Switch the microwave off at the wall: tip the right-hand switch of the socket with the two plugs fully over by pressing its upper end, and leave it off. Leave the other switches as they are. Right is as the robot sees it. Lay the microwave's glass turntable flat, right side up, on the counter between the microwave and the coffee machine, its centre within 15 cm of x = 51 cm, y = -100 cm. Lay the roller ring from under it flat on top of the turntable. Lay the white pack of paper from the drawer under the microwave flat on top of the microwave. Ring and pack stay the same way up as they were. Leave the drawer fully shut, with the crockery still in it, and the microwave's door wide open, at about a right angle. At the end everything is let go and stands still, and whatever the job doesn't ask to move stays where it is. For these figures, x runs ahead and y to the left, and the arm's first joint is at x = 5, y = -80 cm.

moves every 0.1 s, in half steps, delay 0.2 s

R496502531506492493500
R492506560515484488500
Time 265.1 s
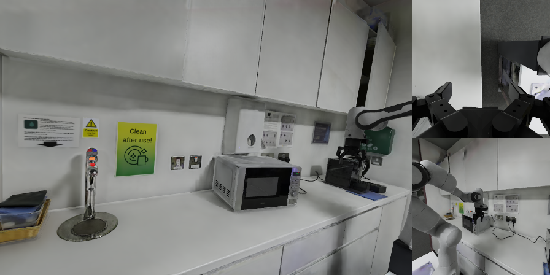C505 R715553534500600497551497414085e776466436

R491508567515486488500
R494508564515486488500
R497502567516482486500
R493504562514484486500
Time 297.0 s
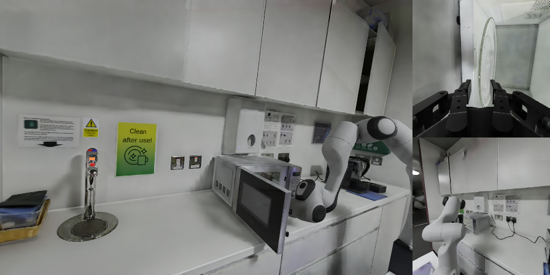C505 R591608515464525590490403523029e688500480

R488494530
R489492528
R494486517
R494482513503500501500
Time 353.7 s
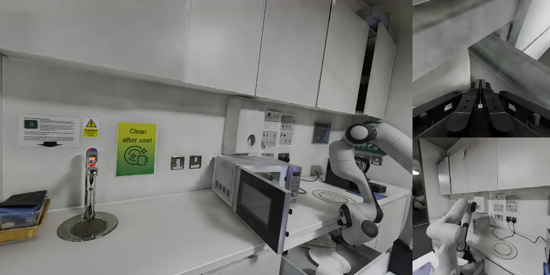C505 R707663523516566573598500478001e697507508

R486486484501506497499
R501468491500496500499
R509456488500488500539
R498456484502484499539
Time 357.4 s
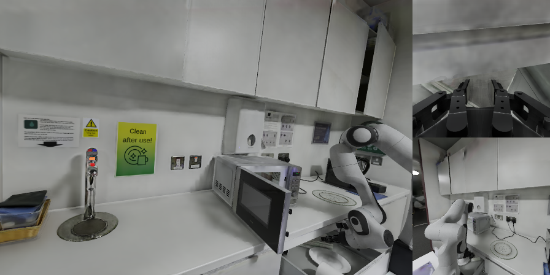C505 R688659522473554580594499533032e691509501

R498506501
R498506501
R498506501
R498506501
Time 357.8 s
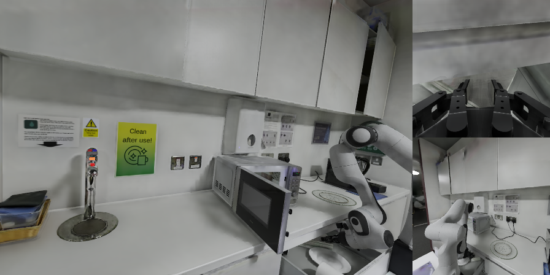C505 R688659522473554580594499533032e691510501

R498506501
R498504501
R500504500
R500504500
R500504500
R500504500
R508506499496506499500
R518506498493514498500
R532506495490524497500
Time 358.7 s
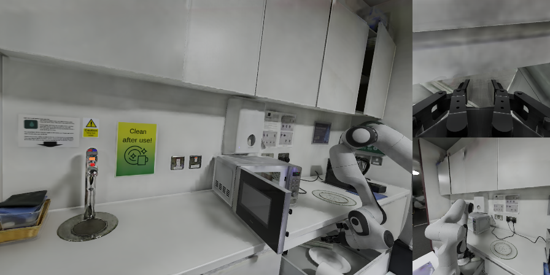C505 R688659522473554580594500533032e692510502

R544506492488528496500
R545506490488526496500
R545506488486526497500
R546506485488528496500
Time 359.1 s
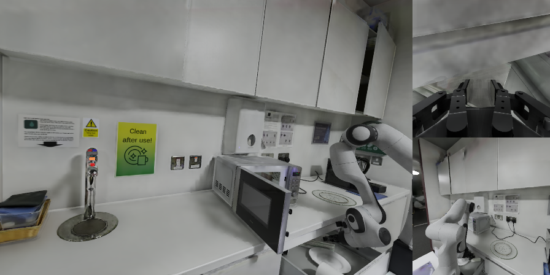C505 R693659522484558580598501519032e694508504

R546506485490528497500
R532506488495516498500
R527506488495514498500e512504521
R530506489493516498500e515504524
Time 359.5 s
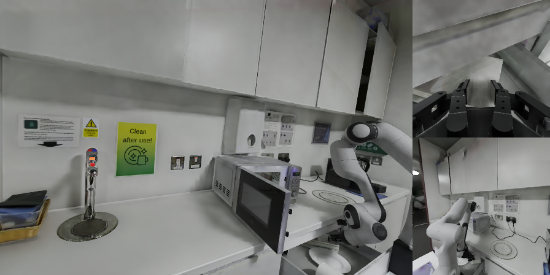C505 R699659521499563578600501501032e698506508

R533506490493518498500
R523506492495510498500
R522506490495510498500
R524506489496512499500
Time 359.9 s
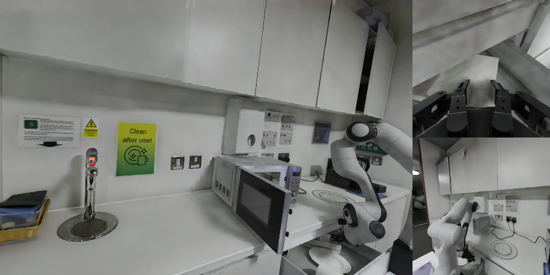C505 R703659521505565576600501492032e700506511

R528506490496514499500
R528506490495514498500
R524506489495510498500e514506520
R516506492495506498500e511506517
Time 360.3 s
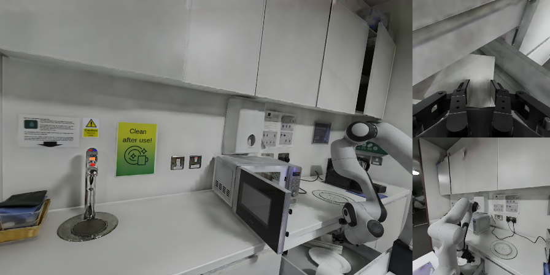C505 R706659520510566575599501485032e701505512

R512506493
R511506494
R511506494
R511506494
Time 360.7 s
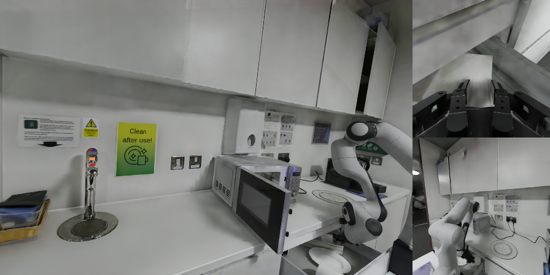C505 R707659520513567573598501482032e703505514

R511506494
R511506494
R511506494
R511506494
R511506494
R511506494
R511506494
R511506494
R522506490497504499500
R531506486497506499500
R541506483496506499500
R541506483495506498500
R539506484494508500500
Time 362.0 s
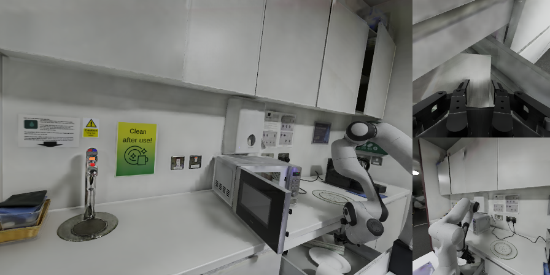C505 R709659519514567573598501481032e703505514

R539506486494508500500e518508525
R523490487e521492518
R505474490497500497500
R470474488501494497468
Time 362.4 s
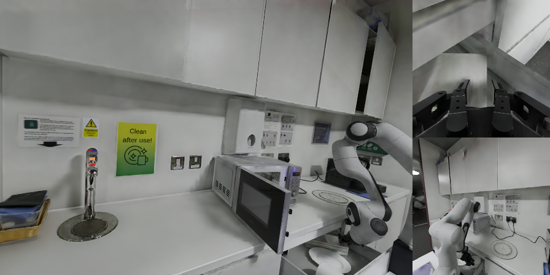C505 R715659517516569571597501477032e704505515

R447480483504490501468
R443494478504488499472
R449496482504490499481
R471496491502496499490
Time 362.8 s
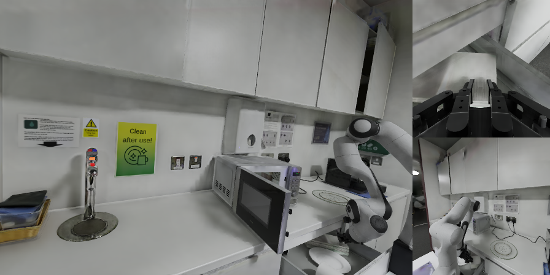C505 R708656514513569572598500482015e705502514

R474494493502496499500
R473494491501494497500
R464494488502492499500
R480496492
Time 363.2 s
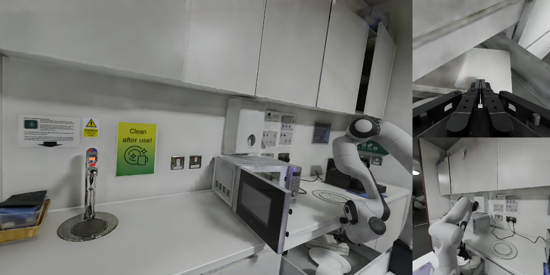C505 R700655512510568573599500487001e703502512

R490498495
R490498495502498499499
R483496494
R486496492502496499499
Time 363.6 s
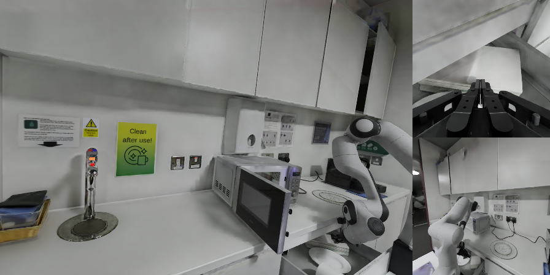C505 R696655511507568573599500490001e701502510

R487496494
R488496496
R488496496502498499499
R492498496
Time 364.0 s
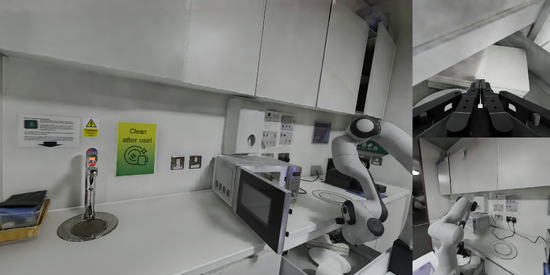C505 R692655510506567574600500492001e700502509

hold
hold
hold
R503498501
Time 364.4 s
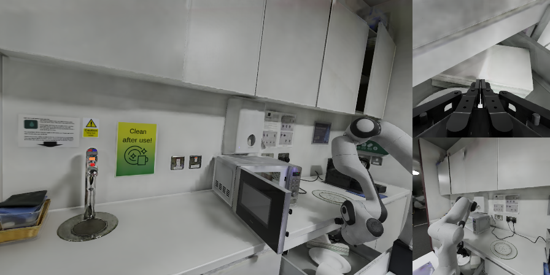C505 R691655509505567574600500493001e700503508

R502498499
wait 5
R504514501
R511530500500496500499
R511544500
R510546503500496500499
R498528511503492501499
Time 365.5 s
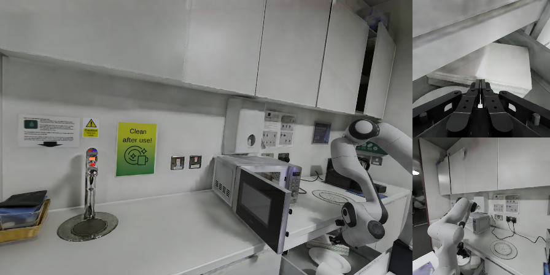C505 R693658509505567574600500494001e699505509

R492512518504488501499
R489504521504486501499
R487502522503486501499
R488502526503486501499
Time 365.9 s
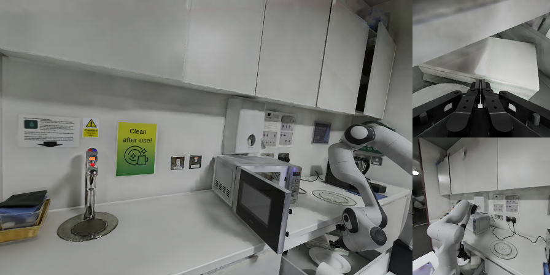C505 R692662511500565576600500500001e696511509

R491502527504488501499
R491502527504488501499
R491502527504486501499
R493504528504486501499
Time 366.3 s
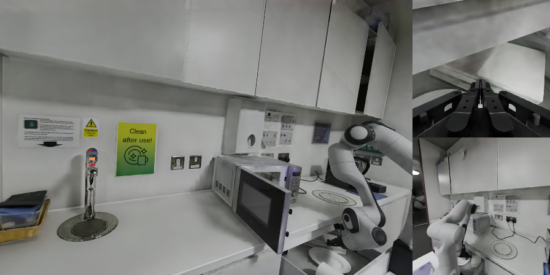C505 R690662515493563577600500509001e696511509

R494502530504486501499
R498502529504488501499
R499502526504488501499
R500502528504488501499
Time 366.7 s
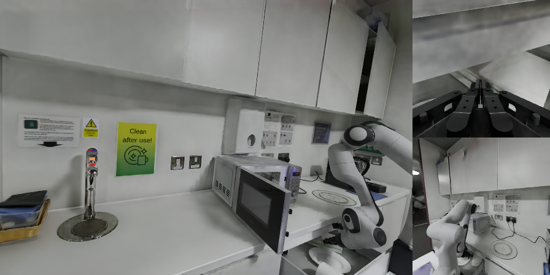C505 R688662520485560578598500519001e696511509

R500502528504486499499
R509494501500500500499
R518484474497512499499
R528472460497522497499
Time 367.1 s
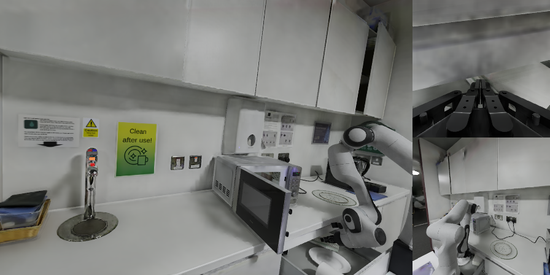C505 R687662525478558578596500527001e696511509

R527462469497524499499
R535472491497524499523
R542484504496520499523
R540496511496516499519
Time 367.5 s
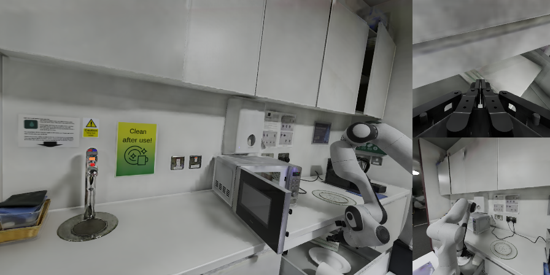C505 R692657519490559580599500512003e697507507

R519498506497508499511
R513496502500506500500
R515496499500506500500
R520496503500506500500
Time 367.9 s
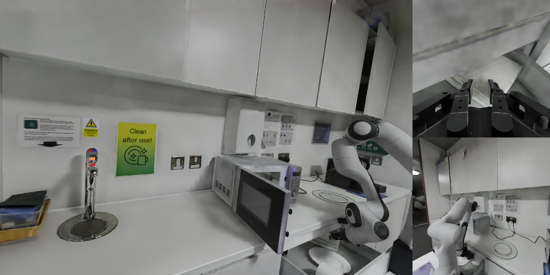C505 R698655520498561579600500503024e700504510

R517496505498506501500
R515498505497506499500
R514498503497506499500
R514498503499506498500
